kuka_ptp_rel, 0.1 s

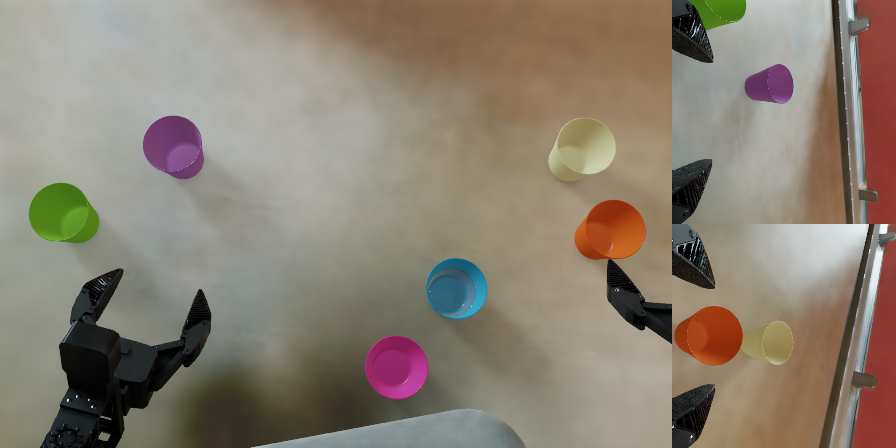R joints 29 -18 -25 -124 -3 34 46, 375 -342 135, 71 36 -60, 45 -89 0, 92. L joints 58 14 5 -144 11 26 1, 279 233 147, 82 -12 -56, -16 -99 -2, 92. Camera 186 16 1046, 19 2 -98, 9 -100 0

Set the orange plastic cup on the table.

R: PTP_REL {A1 -0.17, A2 -0.37, A3 0.25, A4 0.90, A5 -0.01, A6 -0.50, A7 0.23}
